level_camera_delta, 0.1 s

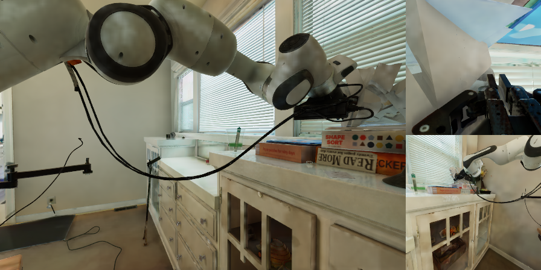R 456 -42 657, 70 47 54, -61 0 79, 11. Camera 114, 0 3 100, 100 1 0

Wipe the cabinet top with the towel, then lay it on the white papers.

R500500500500500500539
